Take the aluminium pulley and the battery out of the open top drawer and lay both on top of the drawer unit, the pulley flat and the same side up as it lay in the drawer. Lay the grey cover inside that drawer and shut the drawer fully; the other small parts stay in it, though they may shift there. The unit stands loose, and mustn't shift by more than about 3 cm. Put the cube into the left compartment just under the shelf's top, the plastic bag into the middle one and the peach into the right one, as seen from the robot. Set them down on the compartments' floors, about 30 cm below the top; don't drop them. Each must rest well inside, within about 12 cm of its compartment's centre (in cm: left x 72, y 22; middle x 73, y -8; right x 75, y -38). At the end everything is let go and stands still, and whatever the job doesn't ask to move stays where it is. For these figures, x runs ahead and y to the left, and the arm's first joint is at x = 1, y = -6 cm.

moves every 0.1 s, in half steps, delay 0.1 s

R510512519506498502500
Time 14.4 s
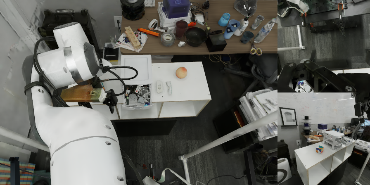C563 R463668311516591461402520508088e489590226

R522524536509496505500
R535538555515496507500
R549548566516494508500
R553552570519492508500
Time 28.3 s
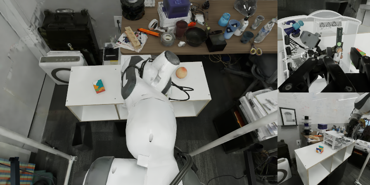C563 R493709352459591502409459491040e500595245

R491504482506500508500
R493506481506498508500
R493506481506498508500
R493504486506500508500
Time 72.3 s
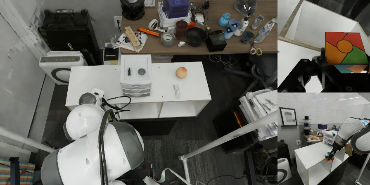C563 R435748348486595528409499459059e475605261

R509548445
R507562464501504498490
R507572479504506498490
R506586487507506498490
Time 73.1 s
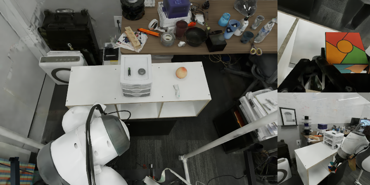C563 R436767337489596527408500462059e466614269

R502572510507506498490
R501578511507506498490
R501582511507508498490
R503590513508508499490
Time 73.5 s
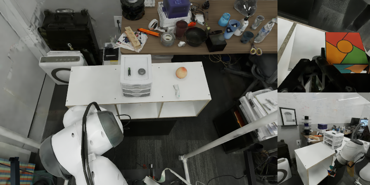C563 R435779337489595529407500463059e461624276

R503572513507508498490
R503576515507508498490
R502580517507508498490
R502588520510508498490
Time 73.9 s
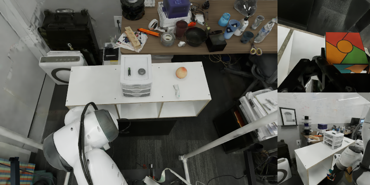C563 R435791337489595530406500465059e457635280

R503570518510506498490
R500574528510506498490
R495574540511508499490
R494580552513510500490
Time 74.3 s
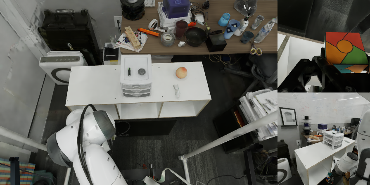C563 R434802338490594532405501467059e453646284

R497562544511508499490
R494556557516508500490
R490550572517510501490
R485548587520510504490
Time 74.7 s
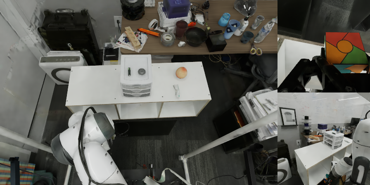C563 R432812344490593535404500471059e451658286

R488538571517508501490
R487534578517508501490
R485528584519510502490
R481526596519510502490
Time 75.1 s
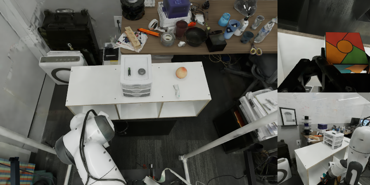C563 R429817354489590541403500474059e450667286

R484522575516508503490
R486524577514508501490
R490524572510508500490
R491524573510508500490
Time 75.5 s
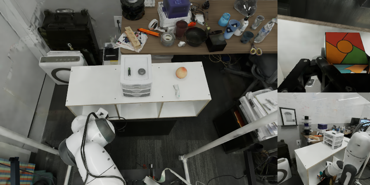C563 R426820365487587548403498478059e450676286

R494518557508506499490
R498516550507504498490
R498514543504504495490
R501512540504502495490
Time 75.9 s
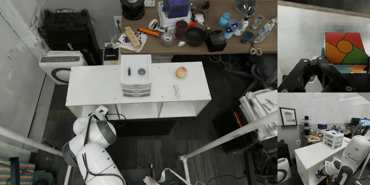C563 R424822373487585552402498479059e451682286

R501510537
R503508531
R504508527
R505512522
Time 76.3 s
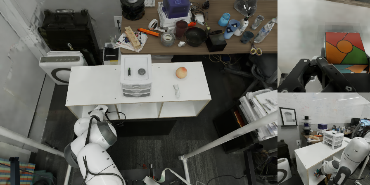C563 R424823377488584553402499479059e451686285

R506516518
R507518514
R507514511
R508510509
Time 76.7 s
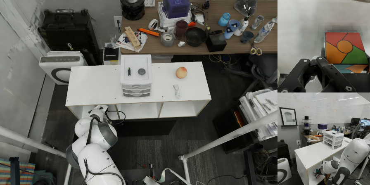C563 R423824379488584553402499479059e451688285

R509506508
R508502506
R509502505
R509502505
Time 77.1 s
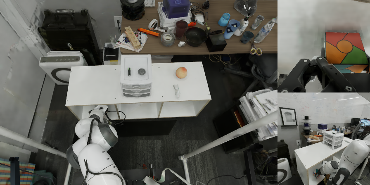C563 R423825380488584553402499479059e451690285

R507500504500504497525
R504500501500502497525
R500500497500500497525
R498502496500498497518
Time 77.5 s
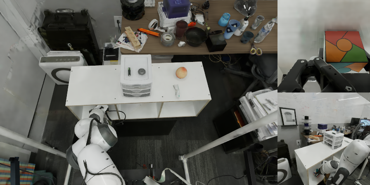C563 R424825381489584553402499481070e451690284

R501502496501498498509
R504502498
R504502498
hold
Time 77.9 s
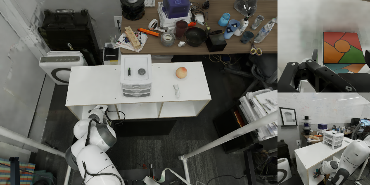C563 R424825380490584553402500481084e450690284

hold
hold
R499496502
R499496502
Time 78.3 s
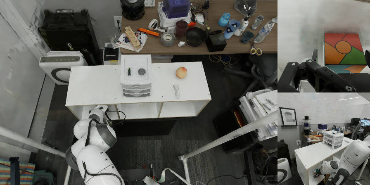C563 R424825380490584553402501481084e450690284

hold
hold
hold
hold
hold
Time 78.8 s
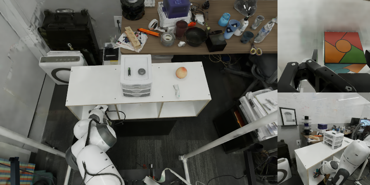C563 R424825380490584554402500480084e450690284

hold
R506494477496502499500
R513488453493502499500
R520480426490500500500
R524472405486498499500
R527464395483496496500
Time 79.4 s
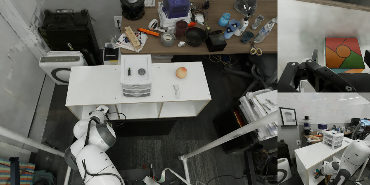C563 R426825376490584553402500481084e450688284

R532462392478494495500
R538460391474490494500
R543462388474488494500
R536466416478490495500
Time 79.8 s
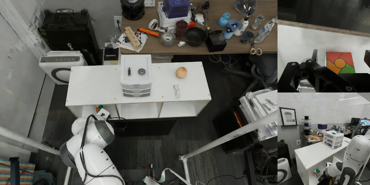C563 R430824363491588547402502478084e449678285

R542456421478490495500
R547448425478488495500
R555442421475488495500
R575420425477496496478
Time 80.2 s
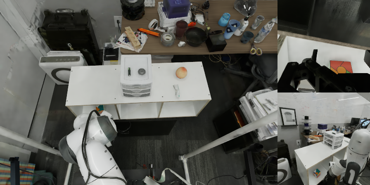C563 R436820353492591540404503474084e453668288

R591400430480504499478
R601380444483510502482
R602368455485512503491
R602360462486512504500
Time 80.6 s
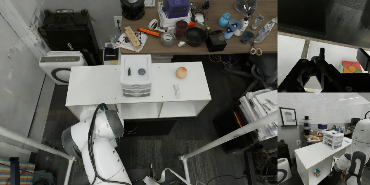C563 R449810348494594534403503476062e461655290

R601360466487512503500
R599362465487512503500
R597364464485512503500
R596366465485512503500
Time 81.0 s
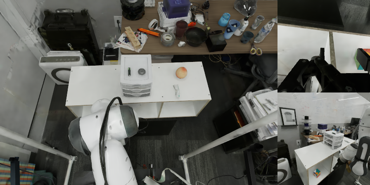C563 R465792348496594533401501484062e473637288

R598364467485510503500
R598366469487510503500
R600366471487512503500
R604374475487512503500
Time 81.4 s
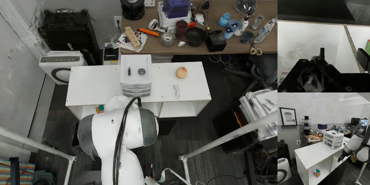C563 R480775348497595531400500490062e487620281

R606378479487512503500
R615388489493510502500
R622398497497506500500
R614418501501502498500
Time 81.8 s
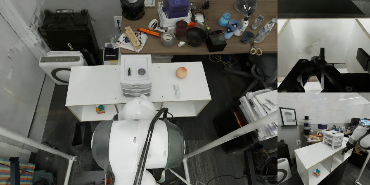C563 R497759349497596529400498497062e500609270

R601438503504500498500
R590450504507498498500
R555468499
R557472506504496498500
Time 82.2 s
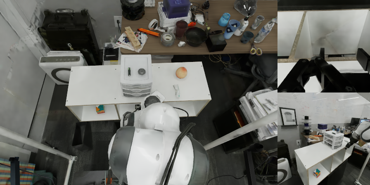C563 R513750352498594533400498499062e510605262

R561472517506496499500
R576468527508496499500
R565476522507498498500
R569482526507498498500
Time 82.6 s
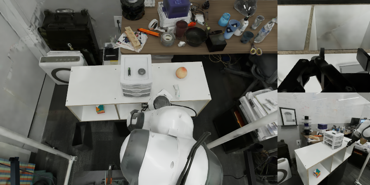C563 R522746354498593537400499498062e516604259

R568486531507496501500
R576484540510496500500
R563490531507496501500
R568492533507496501500
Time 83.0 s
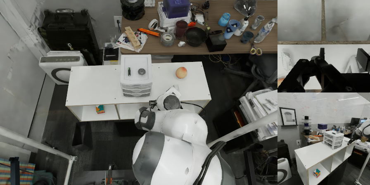C563 R532743358498591542400500497062e523605256

R567492538509496502500
R576486543509496502500
R561492533506498502500
R561494530506498502500
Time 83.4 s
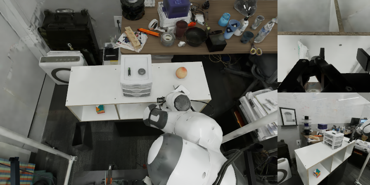C563 R542741362498588547400500496062e530608255

R552494528504496501500
R550494528
R548494524502496501500
R542496522502496501500
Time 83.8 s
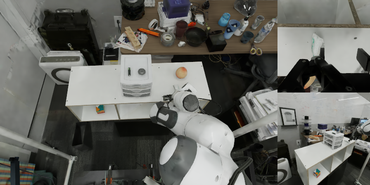C563 R550739366498586551400500496062e536611253

R531498516
R525500510
R521500509499498502500
R522500508
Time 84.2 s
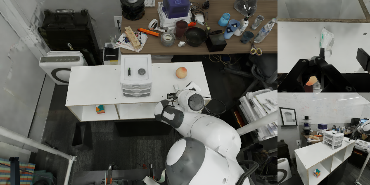C563 R555738369498585552400500495062e540613252

R522500508499498502500
R523500506
R523500506499496502500
R517500504
